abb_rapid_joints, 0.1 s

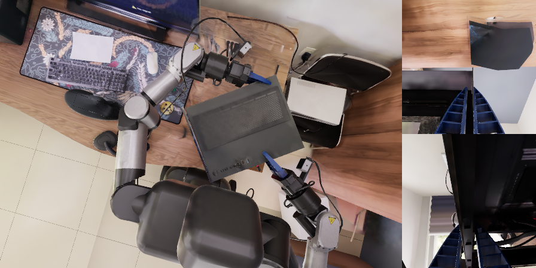R joints 46 -47 -32 -141 30 -50 90, 240 -171 366, 57 82 -1, -1 -1 -100, 20. L joints -79 34 -59 -47 -15 -63 -85, 486 -113 377, -5 -100 -2, 1 -2 100, 9. Camera 215 54 1076, 6 1 -100, 26 -96 0
T_ROB_R: MoveAbsJ [46.3,-47.0,-31.9,-141.1,30.4,-50.0,89.8], vmax, fine, tool0;
T_ROB_R: g_MoveTo 19.9;
T_ROB_L: MoveAbsJ [-79.2,33.6,-58.7,-47.0,-15.2,-63.4,-85.2], vmax, fine, tool0;
T_ROB_L: g_MoveTo 9.4;

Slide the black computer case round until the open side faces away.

T_ROB_R: MoveAbsJ [46.7,-46.5,-32.4,-141.6,29.7,-50.8,89.9], vmax, fine, tool0;
T_ROB_R: g_MoveTo 0.0;
T_ROB_L: MoveAbsJ [-79.2,34.3,-58.0,-48.4,-14.6,-63.3,-85.4], vmax, fine, tool0;
T_ROB_L: g_MoveTo 0.0;
